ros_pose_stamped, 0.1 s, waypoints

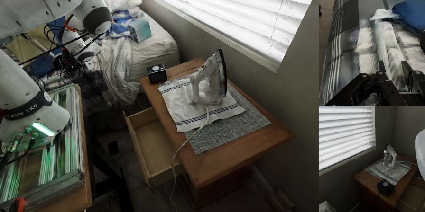R -10 569 303, -82 29 -49, 16 94 28, 30. Camera 276 -504 832, 18 65 -73, 90 -42 -15
pose: {position: {x: -0.0097, y: 0.5688, z: 0.3031}, orientation: {x: -0.002, y: -0.863, z: -0.166, w: 0.476}}
gripper: {position: 0.0301}

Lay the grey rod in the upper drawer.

pose: {position: {x: -0.0099, y: 0.5602, z: 0.3094}, orientation: {x: 0.009, y: -0.864, z: -0.156, w: 0.479}}
gripper: {position: 0.0000}
